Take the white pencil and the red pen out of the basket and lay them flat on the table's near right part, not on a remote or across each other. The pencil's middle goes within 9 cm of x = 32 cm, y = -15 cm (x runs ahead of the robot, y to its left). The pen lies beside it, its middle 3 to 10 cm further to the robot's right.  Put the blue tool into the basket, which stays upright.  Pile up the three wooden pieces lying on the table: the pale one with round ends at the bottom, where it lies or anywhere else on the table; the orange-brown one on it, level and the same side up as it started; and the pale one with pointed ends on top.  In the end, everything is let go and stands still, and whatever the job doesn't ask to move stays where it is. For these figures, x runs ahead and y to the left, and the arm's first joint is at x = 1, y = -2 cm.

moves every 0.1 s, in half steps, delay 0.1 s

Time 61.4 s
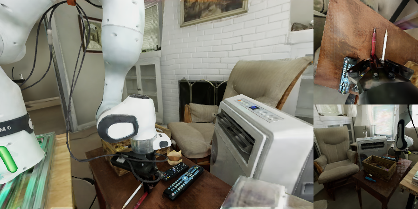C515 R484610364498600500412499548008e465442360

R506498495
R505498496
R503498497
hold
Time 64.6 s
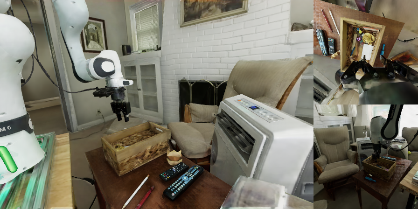C515 R449568444509599494427511567056e405412392

R461556679489518496500
R477606636490514498500
R494646590490512498500
R505658532492510499500
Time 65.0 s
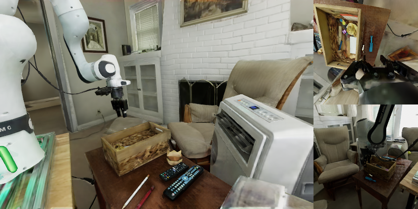C515 R442576466511599492430513570056e401422404

R513650497493508501500
R509616482497508500500
R502582477498506501500
R497544490500506503500
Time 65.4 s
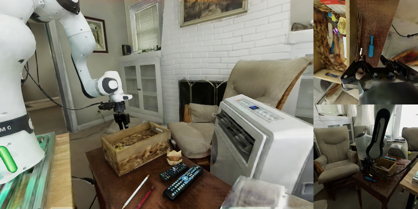C515 R444596462512599489430517570056e402435415

R493518501500506503500
R495504509503506503500
R496498511503506503500
R495500509503506503500
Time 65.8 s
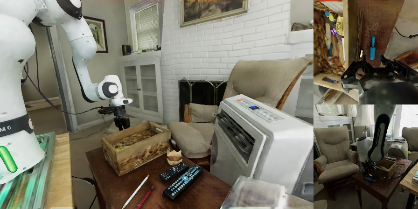C515 R444598462512599489430516570056e403438416

R495500507500506503500
R495500504500506503500
R497500503
hold
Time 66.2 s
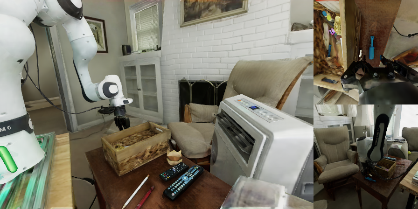C515 R443598463511599490432515571056e404438416

hold
R499498496
R499498496
R499498496
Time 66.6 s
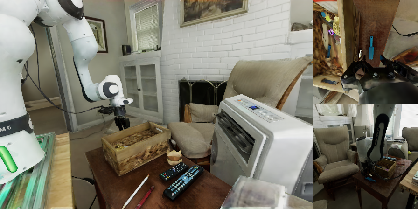C515 R443598463510599489432515572056e404438416

hold
hold
hold
hold
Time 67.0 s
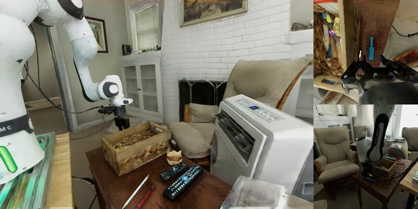C515 R443598463510599489432515572056e404438416

R503512500
R505524503
R507540499
R507556496
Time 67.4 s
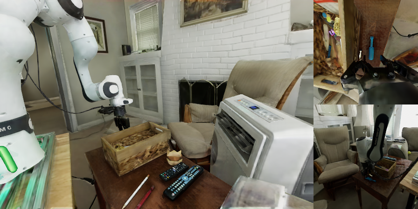C515 R443599462510599488432515572056e404439417

R507560496
R509558498
R510550502
R508544506
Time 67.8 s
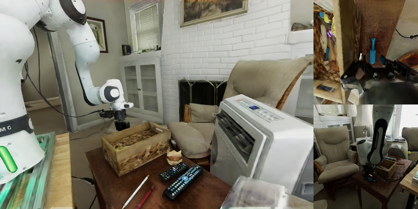C515 R443605460509599486432517572056e405443419

R508536506506500498500
R506532508506500498500
R506524508506500498500
R504520507506498498500
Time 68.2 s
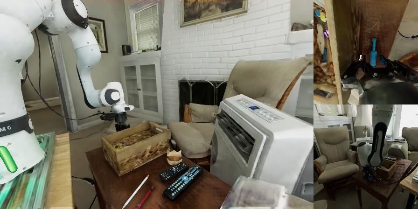C515 R443608460509598485432517571056e406446420

R505516509506498498500
R505514509506498498500
R505514509506500498460
R506514508506500498460
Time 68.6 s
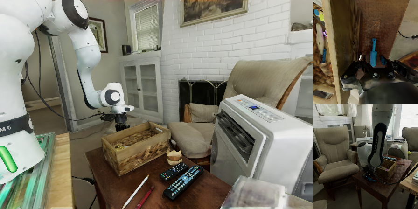C515 R443609460510599486432517571053e406447420

R504512505506500498460
R503510503504500499460
R501506502503500500468
R501500502501500502477
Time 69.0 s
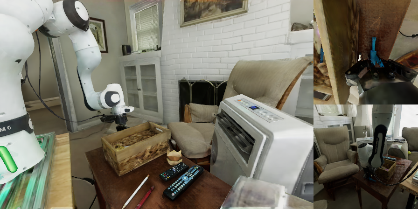C515 R444610461511599488432516571023e406448420

R500500500501500502478
R500500500501500502478
R500500500500500500478
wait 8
R493482495
R488466489
R481420490
R476376489499504498490
R482328484497506497490
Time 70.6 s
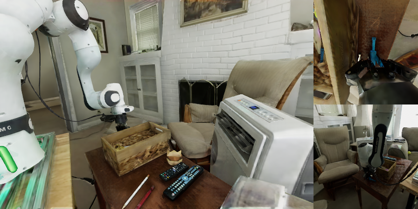C515 R443607462511599489432515572023e405443418

R487294475493508498490
R518296444492510499490
R545308416490512500490
R579352381490512500490
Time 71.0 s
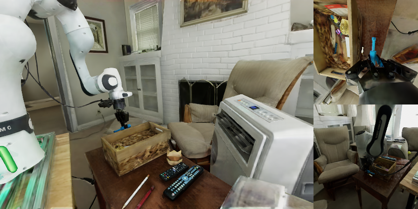C515 R447582462514598489435518574023e402428409

R601392361491512502490
R607438356491510502490
R606468359491506505490
R588512384494500505490
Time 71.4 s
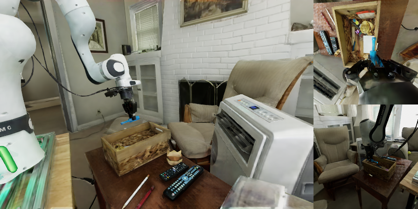C515 R463571447515598485441521578023e406419400

R571546410497498505490
R546582439498496504490
R527612460500494503490
R513628471
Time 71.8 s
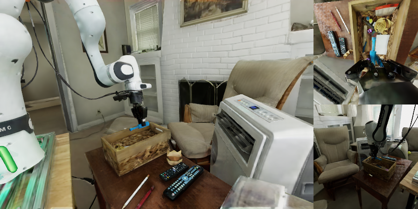C515 R476577433514598483442522578023e414421400

R508632478
R509616482
R509598485
R510574490
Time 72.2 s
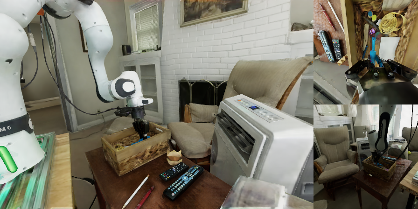C515 R476595429513598483441522578023e421433408

R509556492
R507538496
R506528498
R503520497
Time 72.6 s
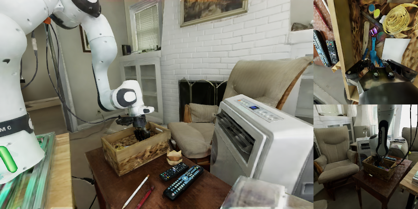C515 R477605427514598483441522577023e425441411

R502516496
R502510496
R502504499
hold
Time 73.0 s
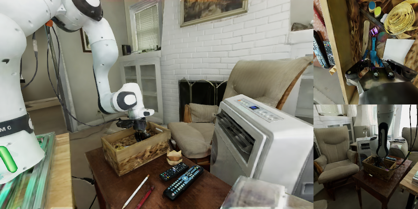C515 R477607426514598483441522577023e426444412

hold
hold
hold
hold
hold
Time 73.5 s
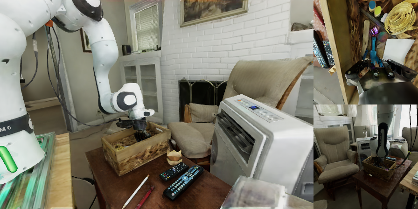C515 R477607426513598483440521577023e426444412

hold
hold
R497498497500502500514
R496498495500502500510
